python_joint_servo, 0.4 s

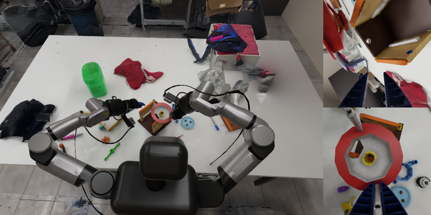R joints -119 -74 80 -105 61 -68 86, 393 -61 199, 24 42 -88, 89 -45 3, 10. L joints 78 126 93 -116 -61 -27 41, 459 118 175, 50 -64 -58, 1 68 -73, 27. Camera -130 -32 1051, 55 3 -83, 5 -100 0
right.servo_j([-2.085, -1.300, 1.389, -1.832, 1.060, -1.194, 1.506])
right.gripper.move(0.010)
left.servo_j([1.363, 2.192, 1.620, -2.029, -1.067, -0.475, 0.721])
left.gripper.move(0.027)

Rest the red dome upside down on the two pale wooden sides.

right.servo_j([-2.093, -1.199, 1.330, -1.788, 1.120, -1.261, 1.737])
right.gripper.move(0.000)
left.servo_j([1.418, 2.165, 1.639, -2.005, -0.950, -0.442, 0.776])
